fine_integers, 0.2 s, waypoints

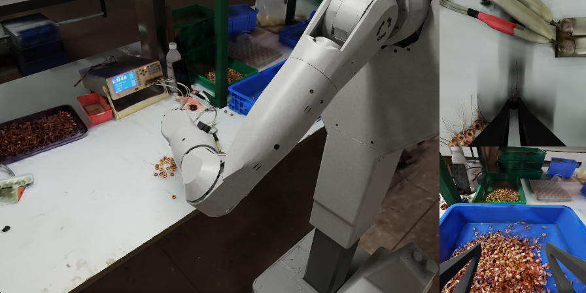R 447 -260 175, 92 -2 -39, -1 -100 4, 89. L 458 283 14, 7 -33 -94, -99 -11 -4, 11. Camera -349 883 858, 58 -53 -62, -67 -74 0
44728,-26009,17545,25863,257,17159,8931,45844,28348,1376,21617,-19498,4122,1089

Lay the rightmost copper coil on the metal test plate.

44592,-26158,17223,25864,257,17160,8931,45946,28393,1500,21618,-19466,4043,0
